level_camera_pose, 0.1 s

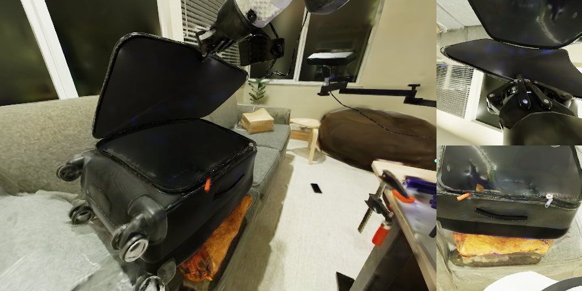R -40 -32 499, -60 43 67, -71 11 -70, 1. Camera 579, -1 42 91, 100 2 0
R490492375440543567429511430001

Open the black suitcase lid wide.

R479484383440544567430511430000
